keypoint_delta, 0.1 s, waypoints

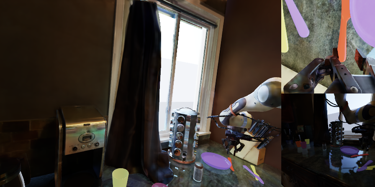R 692 465 937, 0 100 0, -88 0 48, 36. Camera 523, 1 9 100, 100 -8 0

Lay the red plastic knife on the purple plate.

R500508500505500498497500502
